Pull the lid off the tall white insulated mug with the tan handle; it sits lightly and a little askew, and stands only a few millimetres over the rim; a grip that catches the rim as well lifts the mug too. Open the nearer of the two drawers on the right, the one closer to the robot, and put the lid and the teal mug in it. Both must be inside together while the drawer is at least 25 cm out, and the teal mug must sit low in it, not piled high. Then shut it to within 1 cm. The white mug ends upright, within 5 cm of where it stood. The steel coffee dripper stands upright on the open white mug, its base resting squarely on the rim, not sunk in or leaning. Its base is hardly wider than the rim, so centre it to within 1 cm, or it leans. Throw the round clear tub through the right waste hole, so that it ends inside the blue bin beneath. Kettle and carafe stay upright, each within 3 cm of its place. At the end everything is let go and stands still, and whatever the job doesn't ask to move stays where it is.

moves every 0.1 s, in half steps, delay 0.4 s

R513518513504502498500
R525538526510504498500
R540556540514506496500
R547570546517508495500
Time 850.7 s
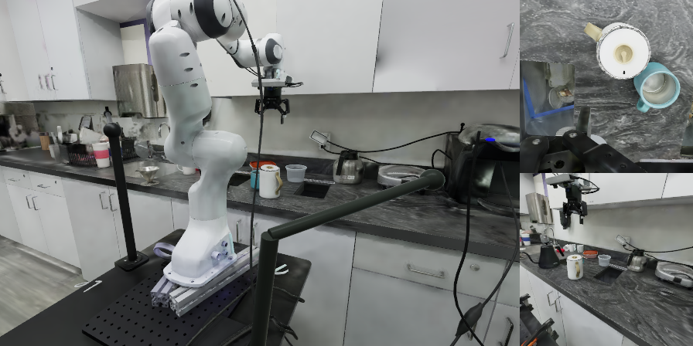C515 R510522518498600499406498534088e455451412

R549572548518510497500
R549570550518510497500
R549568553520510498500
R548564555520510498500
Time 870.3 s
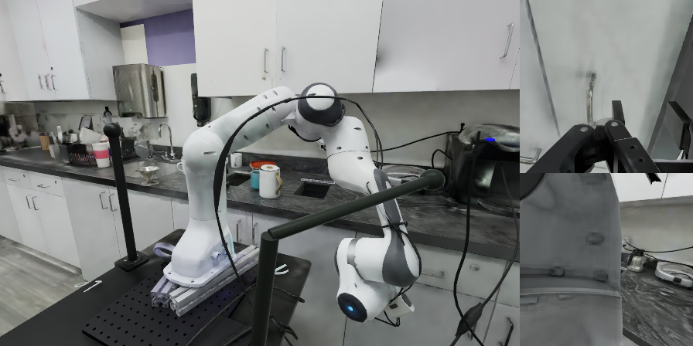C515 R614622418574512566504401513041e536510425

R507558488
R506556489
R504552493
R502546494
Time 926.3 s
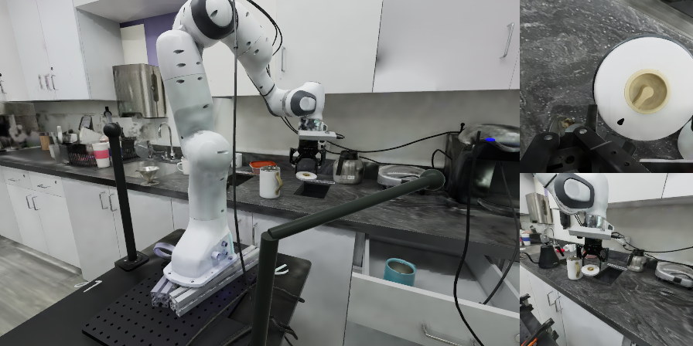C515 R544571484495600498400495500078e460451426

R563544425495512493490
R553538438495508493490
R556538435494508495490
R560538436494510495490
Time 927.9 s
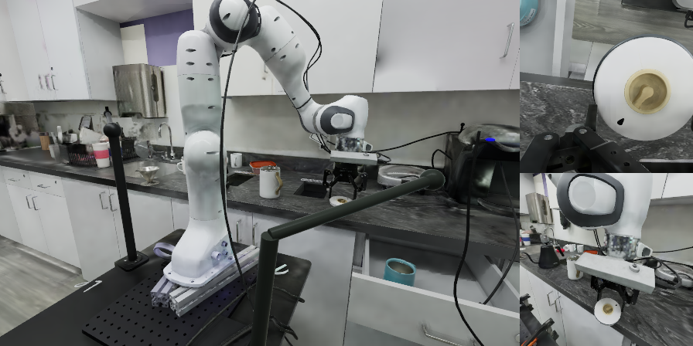C515 R571584448495600497404496529078e478453426

R583534433494514498490
R568530445494512498490
R571532442494512498490
R572532440493512499490
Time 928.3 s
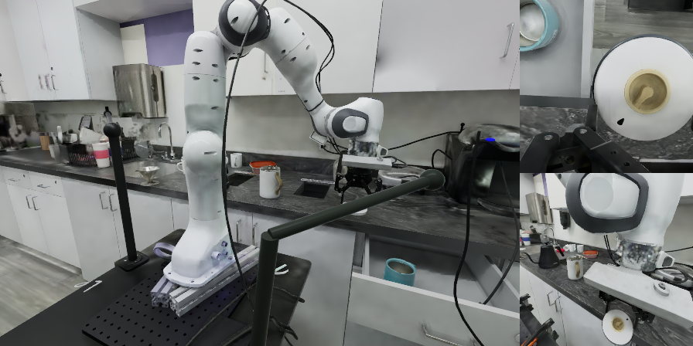C515 R579586440495600497407496536078e485455425

R580534434493516499490
R565530445494512501490
R567536443494514501490
R568538442496516502490e570542506
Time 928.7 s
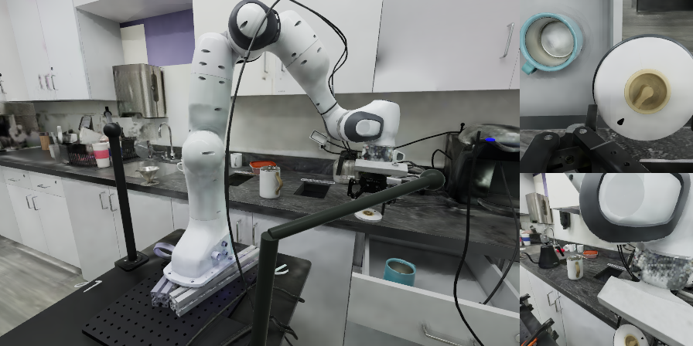C515 R588589431495600496410497543078e491458425

R573540436495518503490e576548505
R560536451496514502490
R564544457496514502490
R565550458497516503490
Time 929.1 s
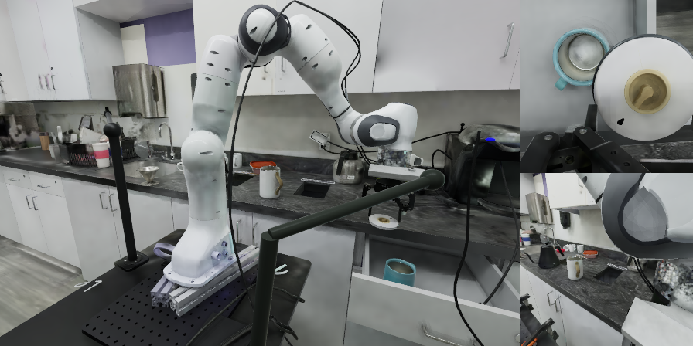C515 R596591422496600495413499549078e498462424

R572556450497518503490
R561550457497516503490
R562558455497516503490
R565564455497518503490
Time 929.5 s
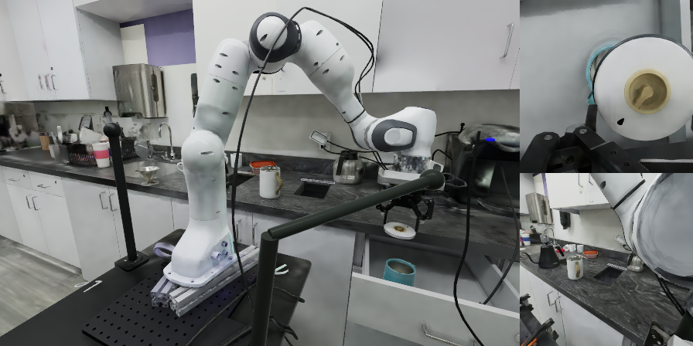C515 R604594414496600494417500555078e506467424

R572570450497520503490
R560562458497518503490
R560570458499518504490
R563574458500520503490
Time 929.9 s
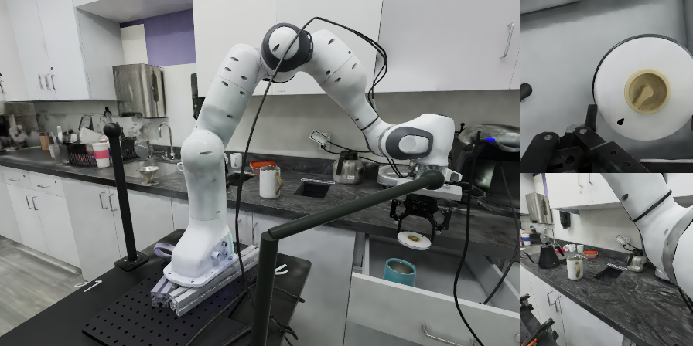C515 R612599408495600494421500561078e513473423

R569582453499520502490
R556572460499518502490
R553582463499516502490
R551590466499518502490
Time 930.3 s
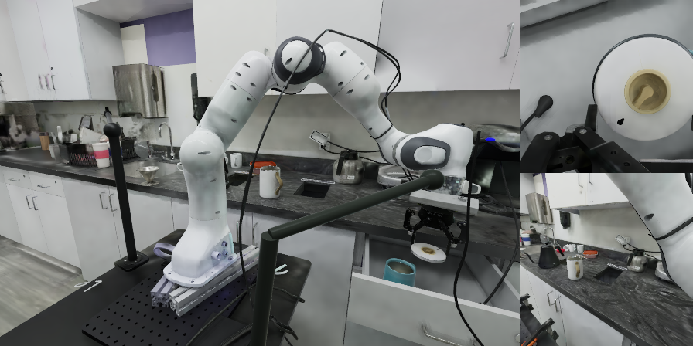C515 R620605402494600493425500567078e521481422

R552600465499518502490
R542586470499516502490
R532596477500510503490
R524598483500508503490
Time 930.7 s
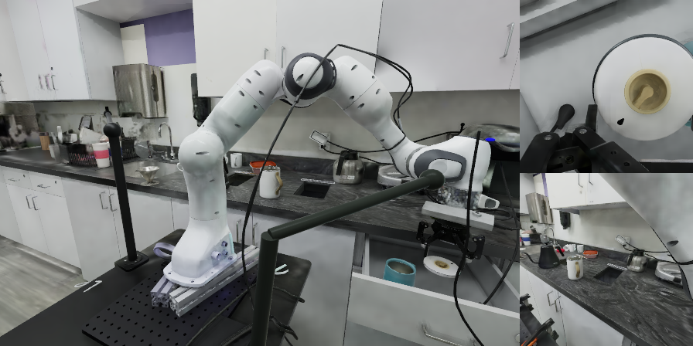C515 R626613397493600493430500572078e527491420

R517598488500506503490
R515592491502506501490
R513572493
R513564493501506498490
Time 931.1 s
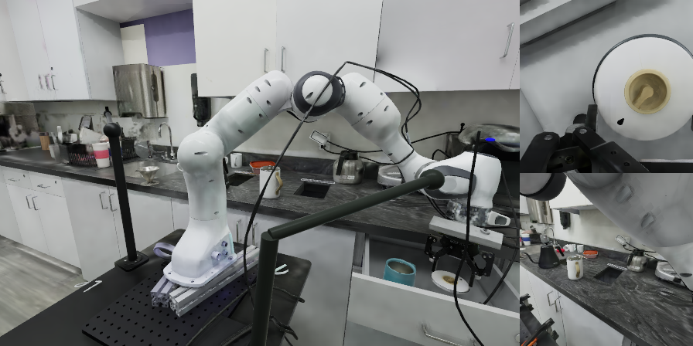C515 R631623393492599493433500574078e532500419

R511558493501506498490
R509556495501506498490
R509554495503506497490
R508552496503506497490
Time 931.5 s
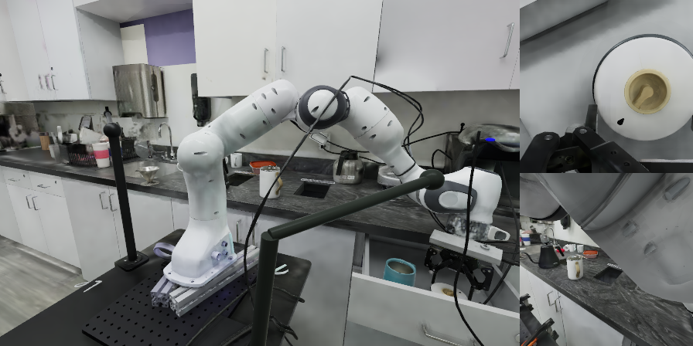C515 R631632393491599492433500574078e535507418

R509550495503506497490
R509550495501506496490
R509550495501506496490
R508546496501506496490
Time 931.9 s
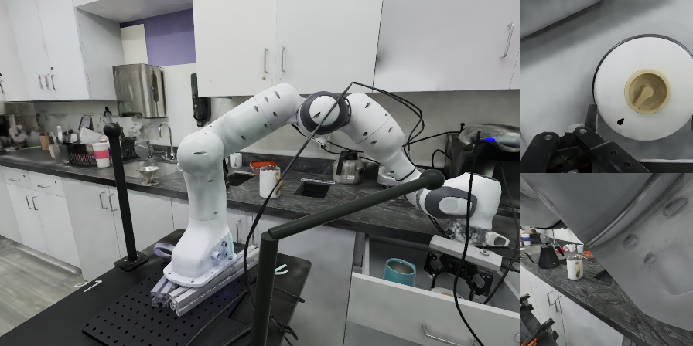C515 R631635393490599492433499575078e536510418

R508542496503506497490
R508536496504506495490
R508532496504506495490
R508530496504506495490
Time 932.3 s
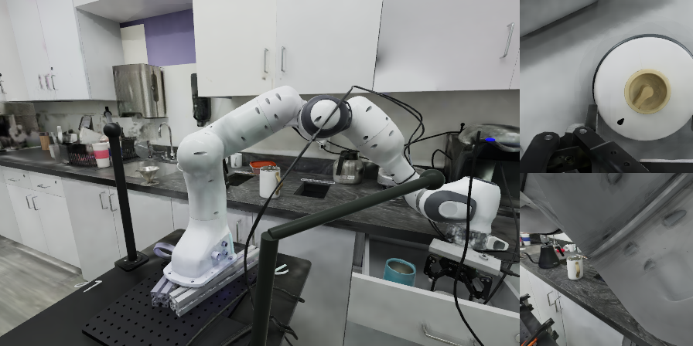C515 R631638393490599492433499575078e537512418

R508530496504504495490
R505528497
R504522498
R503512500
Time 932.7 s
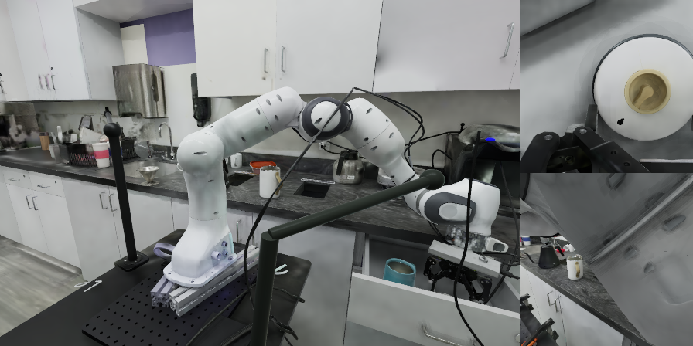C515 R632639393490599492434499575078e537514418

hold
R502496501
R500494500
R498494499
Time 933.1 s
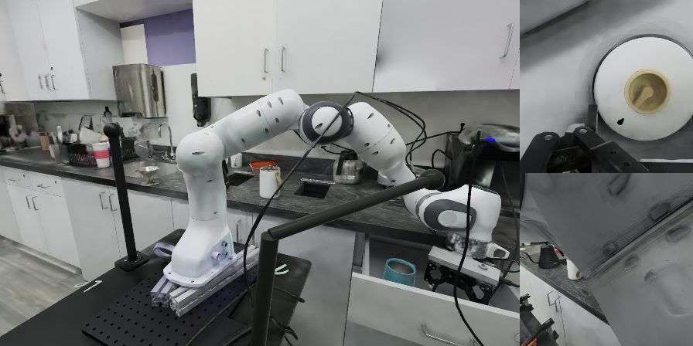C515 R632643392492599494435499576078e537516416

R496496499
R496498499
R494498498
R494498498
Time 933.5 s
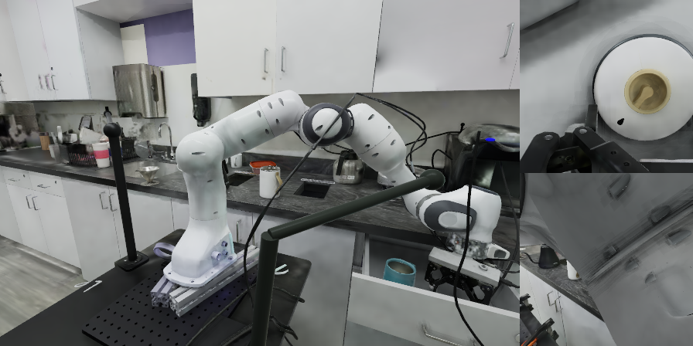C515 R633643392492600494435499576078e537516416

R494498498
R494498498
R494496498499500502514
R494496498499500502511
R494470498499500502511
R493444499
R476404504497500500500
R455374507498500499500
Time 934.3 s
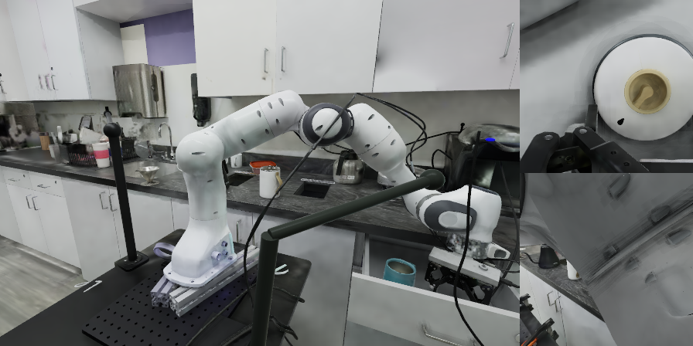C515 R633643392492600494435499576085e537515416

R422364516497500497500
R394364522497500495500
R375372527498500490500
R365380529499500489500
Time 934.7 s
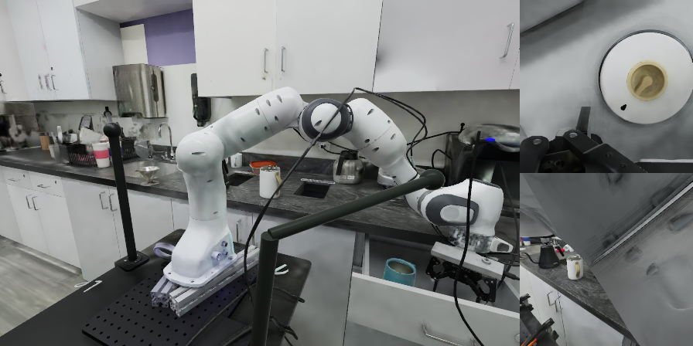C515 R634634392494600494435501576088e535508417

R390416521499500492500
R404430517498500493500
R420442512498500493500
R445460507498500493500
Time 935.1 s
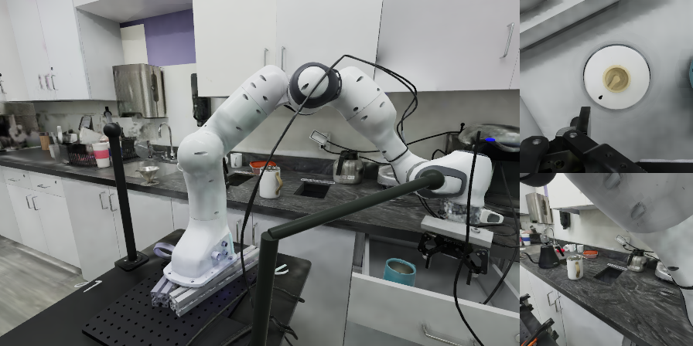C515 R623616395498600493435504576088e526489419

R465474502
R480484499
R490492497
R495494496
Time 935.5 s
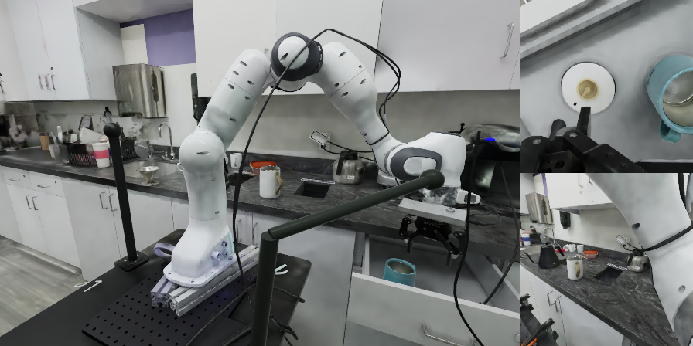C515 R612607398500600494435505575088e517476421

R500494497
R500494497
R500494500
R500496500
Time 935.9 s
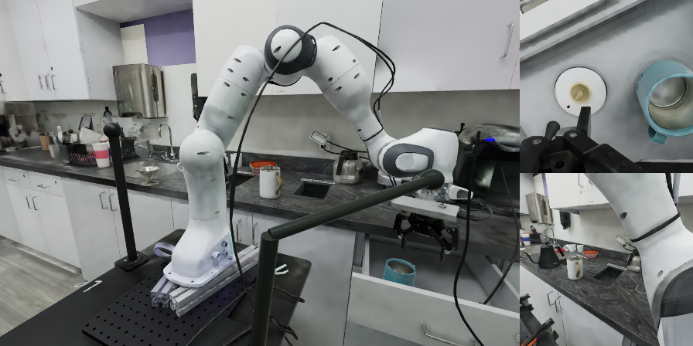C515 R610606398501600494435505576088e514473421

hold
hold
hold
hold
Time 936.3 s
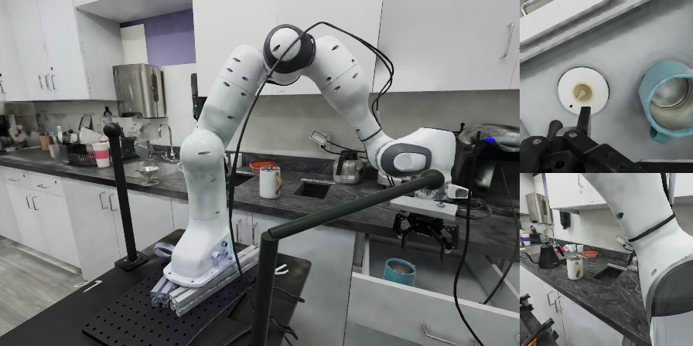C515 R610605398502600493435507575088e513473422

R474498507504506501460
R447494514510512500460
R422488519514516499460
R406482527520520498460
R399478532524522496460
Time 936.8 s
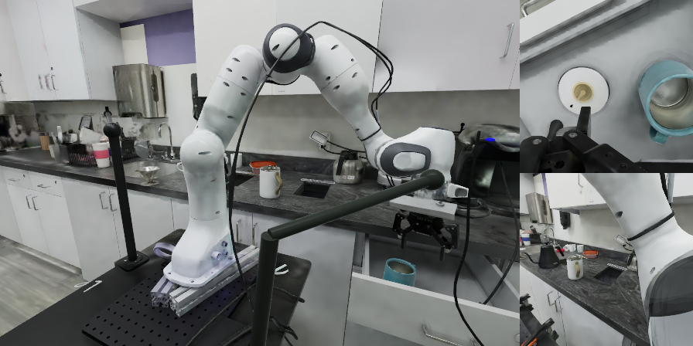C515 R609605398502600493435507576086e512471421

R423480525519518495460
R424480526519516495460
R422480529521518496465
R413482534522520495475
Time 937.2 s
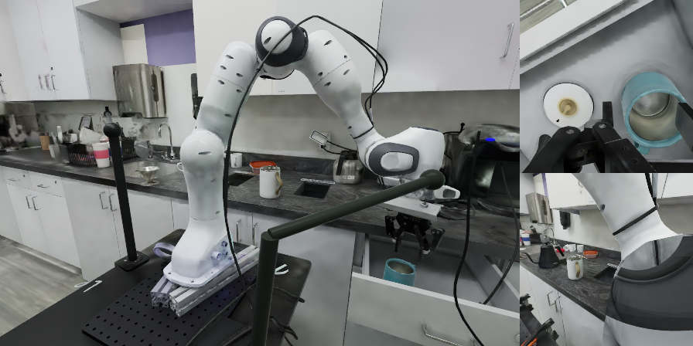C515 R598605400501600498442502581046e507467421

R433482528519514495485
R429480527519514495495
R426478527521514494500
R418478528522516492500
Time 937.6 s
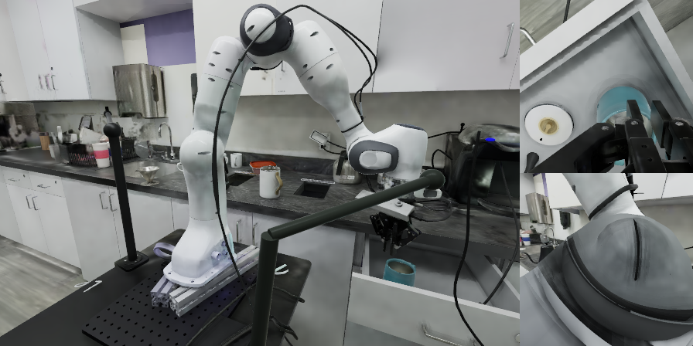C515 R586603403501600505450496587006e498462420

R437478523518512494500
R434480508518514491500
R432482498520516491500
R428486490520518491500
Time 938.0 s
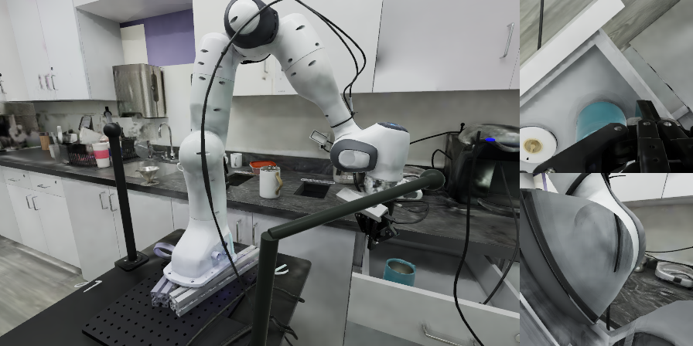C515 R574602406503599513458490590001e490457418

R439492464514514486500
R456498441507508482500
R468504422501504480500
R482502439500502484500
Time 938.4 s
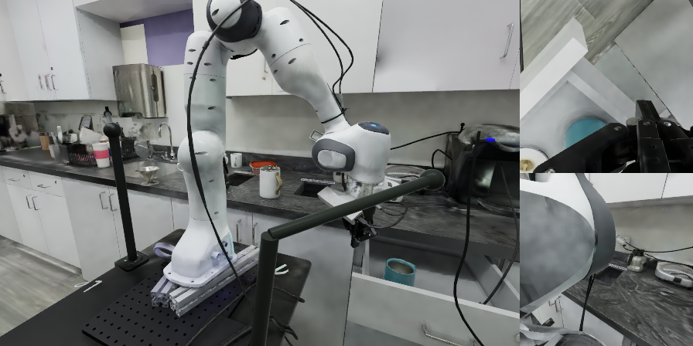C515 R562601406505598520465483592001e482454417

R495508437500500484500
R506514430498500483500
R510522421498500483500
R520544421497502485500
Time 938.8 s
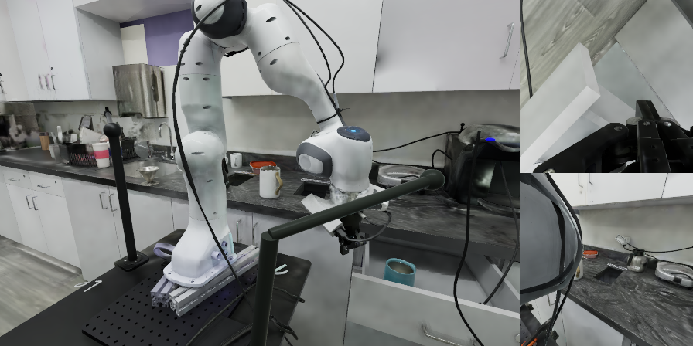C515 R555603397512597521468484593001e477453415

R531564427494500485500
R550580442494500485500
R559592456493500487500
R568596473496498489500
